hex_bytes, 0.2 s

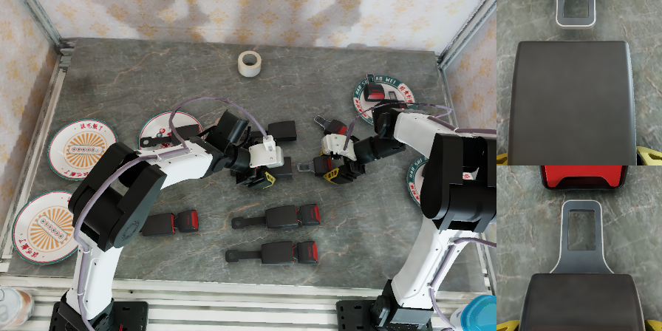R 220 818 354, -70 71 -4, -5 1 100, 53. L 74 826 348, 75 66 5, 6 0 -100, 48. Camera 839, 2 92 40, 100 -2 0

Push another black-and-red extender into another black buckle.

8008077FF800800800DFC800800800800800800F22
